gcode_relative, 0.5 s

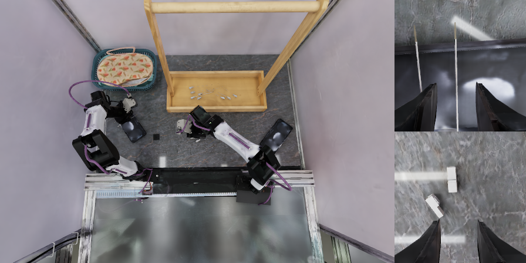R 238 29 77, -7 48 -88, 99 12 -1, 28. L 304 416 51, 29 -39 -87, -77 -63 2, 30. Camera 47 10 1004, 21 2 -98, 9 -100 0

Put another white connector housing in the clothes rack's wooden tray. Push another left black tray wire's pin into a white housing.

T1 G91 G1 X-3.6 Y1.7 Z-15.1 A-0.2 B0.4 C0.6 S27.7
T2 G91 G1 X0.0 Y0.0 Z0.0 A0.0 B0.0 C0.0 S30.5
